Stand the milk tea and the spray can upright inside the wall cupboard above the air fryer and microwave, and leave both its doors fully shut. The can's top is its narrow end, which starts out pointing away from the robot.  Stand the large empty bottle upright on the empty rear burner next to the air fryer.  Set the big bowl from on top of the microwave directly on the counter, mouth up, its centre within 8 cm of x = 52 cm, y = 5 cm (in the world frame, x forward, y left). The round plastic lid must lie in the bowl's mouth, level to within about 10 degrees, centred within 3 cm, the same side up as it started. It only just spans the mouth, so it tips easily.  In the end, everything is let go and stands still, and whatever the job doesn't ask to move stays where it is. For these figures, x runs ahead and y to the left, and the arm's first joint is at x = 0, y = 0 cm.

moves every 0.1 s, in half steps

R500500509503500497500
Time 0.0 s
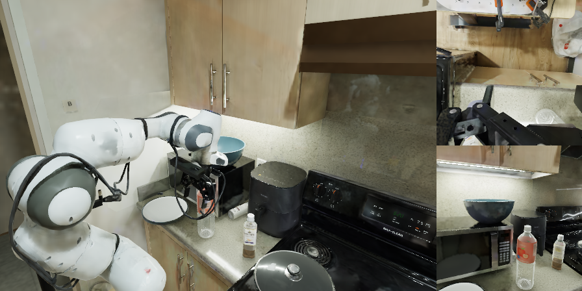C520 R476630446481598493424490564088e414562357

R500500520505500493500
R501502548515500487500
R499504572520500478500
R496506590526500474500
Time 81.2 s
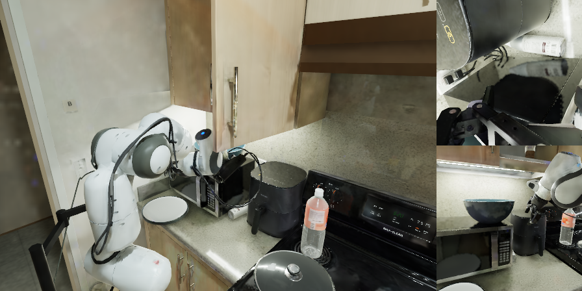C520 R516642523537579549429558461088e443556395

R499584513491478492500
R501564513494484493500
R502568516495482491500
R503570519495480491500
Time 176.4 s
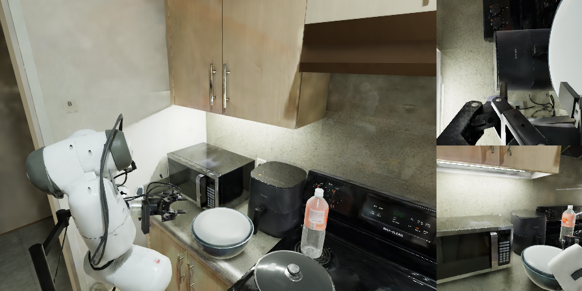C520 R465651479596510524490599498060e420556382

R501504503
R501504503
R501504503
R501504503
R499504502
R498504504
R498504504
R498504504
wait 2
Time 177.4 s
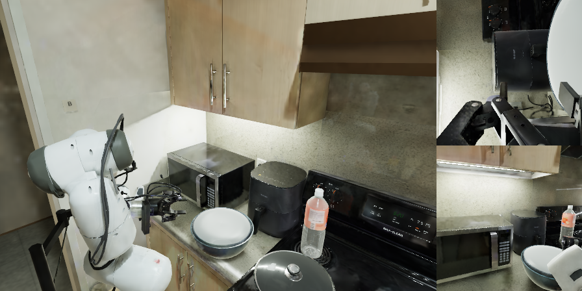C520 R465651479596511524490599498060e420556383

hold
hold
hold
hold
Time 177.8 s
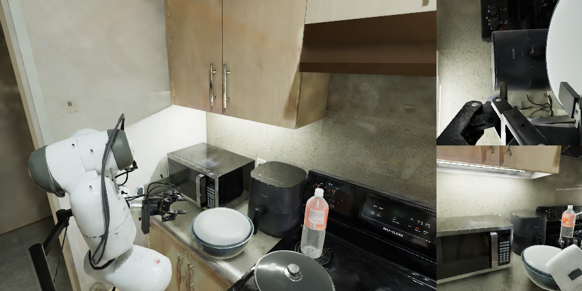C520 R464652479596511524489599498060e420556384

hold
hold
hold
hold
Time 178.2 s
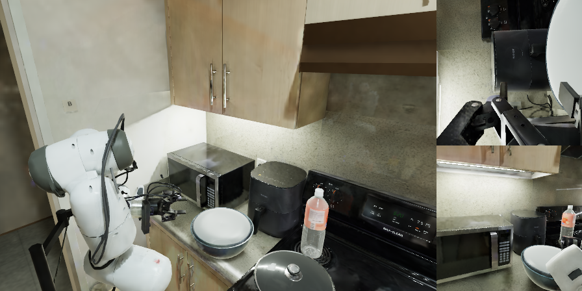C520 R464652479596511524489599498060e420556384

done
